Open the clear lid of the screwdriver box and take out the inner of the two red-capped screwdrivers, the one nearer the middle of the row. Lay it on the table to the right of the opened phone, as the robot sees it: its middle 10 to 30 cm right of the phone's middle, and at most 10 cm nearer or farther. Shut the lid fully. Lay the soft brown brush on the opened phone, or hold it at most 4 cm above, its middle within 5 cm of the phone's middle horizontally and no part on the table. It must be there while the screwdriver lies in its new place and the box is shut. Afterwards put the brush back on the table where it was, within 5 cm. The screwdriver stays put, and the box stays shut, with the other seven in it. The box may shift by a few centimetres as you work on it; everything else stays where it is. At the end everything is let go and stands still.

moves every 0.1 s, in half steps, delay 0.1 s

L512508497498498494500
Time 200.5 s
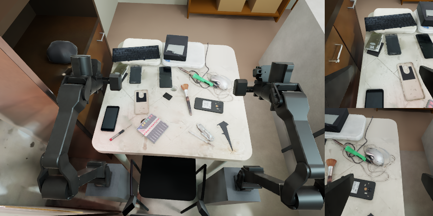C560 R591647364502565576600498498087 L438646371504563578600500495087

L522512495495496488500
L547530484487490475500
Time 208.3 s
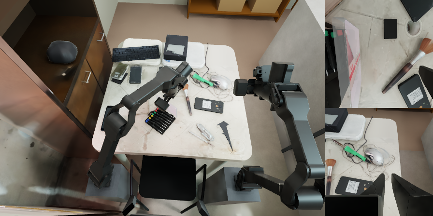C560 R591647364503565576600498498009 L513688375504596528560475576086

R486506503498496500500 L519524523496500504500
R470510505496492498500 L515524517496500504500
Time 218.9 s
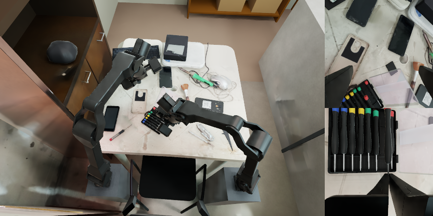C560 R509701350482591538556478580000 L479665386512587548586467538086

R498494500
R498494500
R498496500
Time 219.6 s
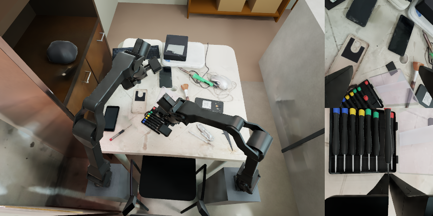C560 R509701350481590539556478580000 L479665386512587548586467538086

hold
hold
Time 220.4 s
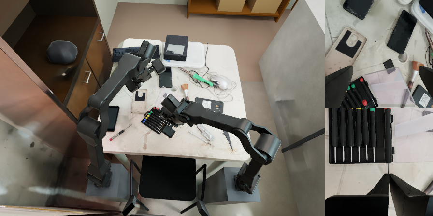C560 R518698346482591538561479577000 L487673386511590543580466549086

R614504462492518504500 L586594490476466493500
R625504480492518504500 L583596482478466495500
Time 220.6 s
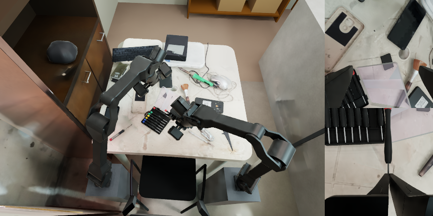C560 R529698343483591537567483573000 L495682385508593536573470561086

R624504496492518504500 L579596476480466497500
R625504510494518504500 L561580477484472499500
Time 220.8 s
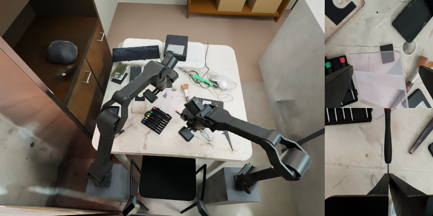C560 R542698342484592536571486568000 L503692383505595531565474571086

R627504512494518504500 L547562480488478501500
R627502514494518506500 L521542481494488500500
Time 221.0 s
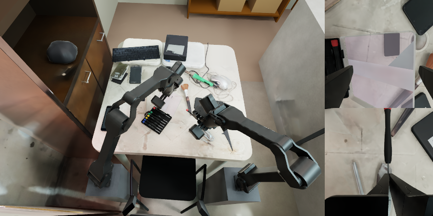C560 R551698343484592535575488565000 L507698381503596527560477576086

R625502514492518506500 L505530482498494500500
R625502514492518506500 L493510480
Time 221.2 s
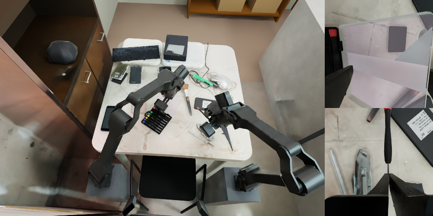C560 R567698345484593534580492559000 L509702378501597526558478579086

R625500514494518506500 L489490481498500502500
R625502516496518506500 L485480481496500504500
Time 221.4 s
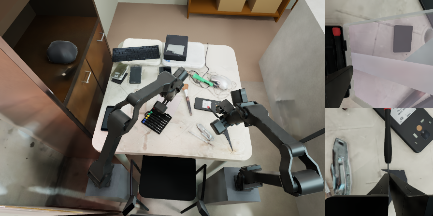C560 R579698346484593533584495554000 L508701377501597526558479579086

R623506514496516506500 L485478481
R599528509496514506500 L485480479496500502500
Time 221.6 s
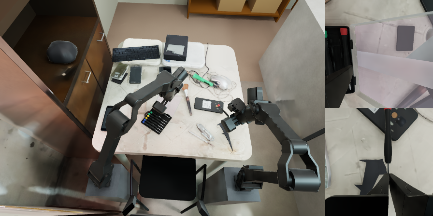C560 R592699348484593532588498548000 L506699375500597524558481579086

R574548506498510506500 L483480479496500502500
R540558500498506504500 L483482477494500504500
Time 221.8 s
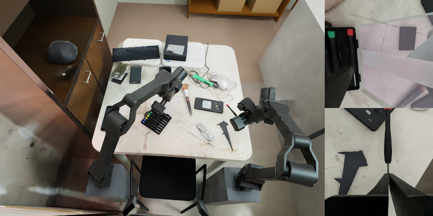C560 R598702349484593532589500546000 L505697373499597524558481579086

R520554497 L483484477494500504500
R504542496 L481486477
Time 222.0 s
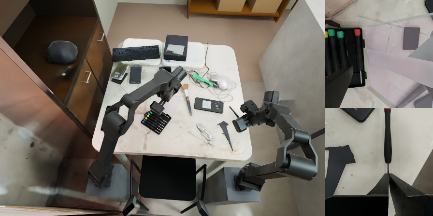C560 R601708348483593532590501544000 L503695371497598521558484580086

R500534498 L483486475496500502500
R500524500 L481490475496500504500
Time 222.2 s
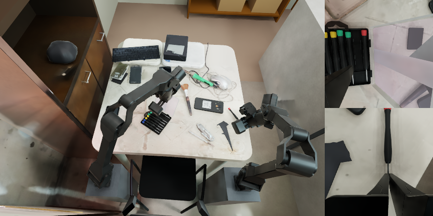C560 R602712348483593532590501544000 L501694369497598521558485580086

R500520498 L483490473494500504500
R500510500 L481492473494500504500
